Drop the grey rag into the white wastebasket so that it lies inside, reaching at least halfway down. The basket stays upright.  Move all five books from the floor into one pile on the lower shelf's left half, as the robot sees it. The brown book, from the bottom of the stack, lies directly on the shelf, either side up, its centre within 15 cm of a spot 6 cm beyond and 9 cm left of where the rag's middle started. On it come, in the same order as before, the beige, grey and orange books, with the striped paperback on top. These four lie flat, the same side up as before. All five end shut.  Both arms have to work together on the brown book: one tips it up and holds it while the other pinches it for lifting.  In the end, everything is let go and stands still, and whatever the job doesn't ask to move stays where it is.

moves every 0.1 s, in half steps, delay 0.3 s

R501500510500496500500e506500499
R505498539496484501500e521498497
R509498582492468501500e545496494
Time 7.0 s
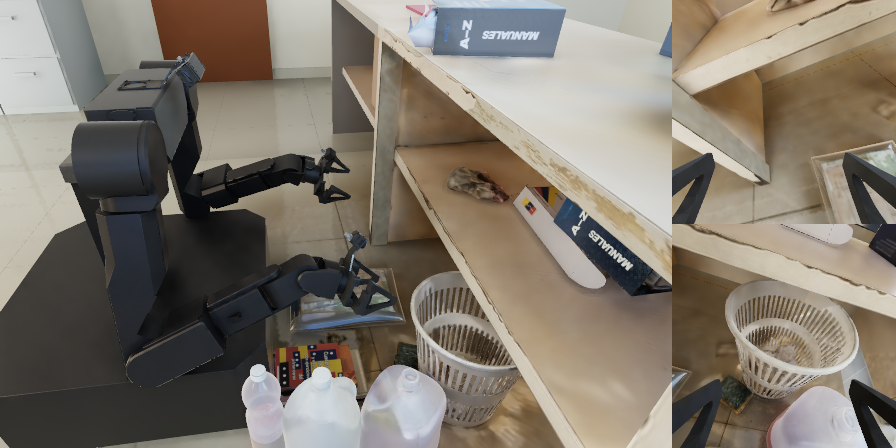C535 R529654412592537513524473407099e418662373 L513654524592536512499534406100e396662533

R510498620488454500500e570490489
R501506641481442504500e587484484
R483516653475432505500e601476484
R467526653467426504500e611466483
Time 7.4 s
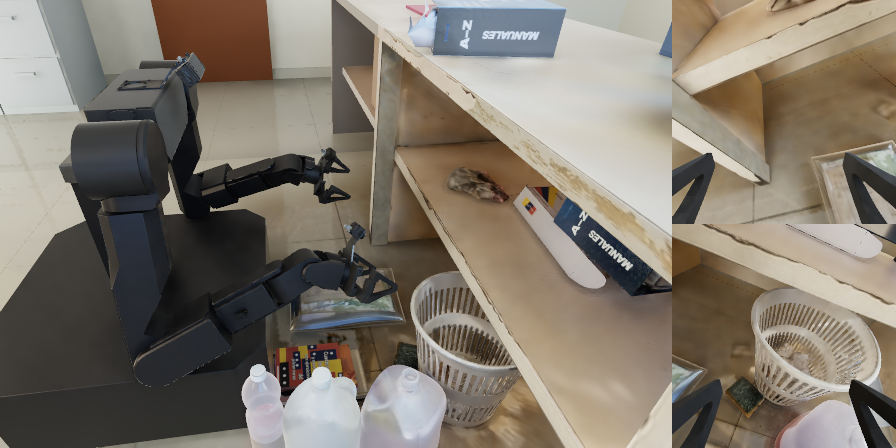C535 R529653423589538526538470413099e424662373 L513654524592536512499534406100e396662533

R447544638457420502500e618456482
R430562612451418503500e620444482
R424578570445420505500e618434482
R424594526437422503500e613426483
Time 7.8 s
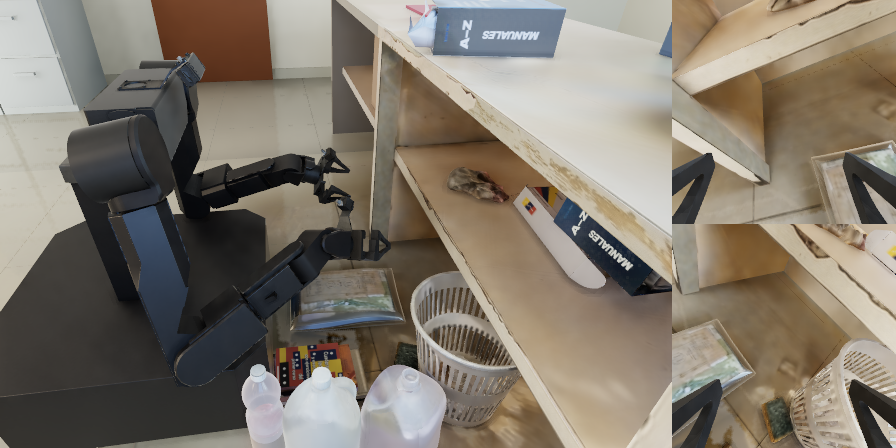C535 R524655452570545555571460442099e440658371 L513654524592536512499534406100e396662533

R432600479433426505500e605418484
R444600436430432507500e595412483
R463592398429440504500e585410483
R479578370431448505500e573410484
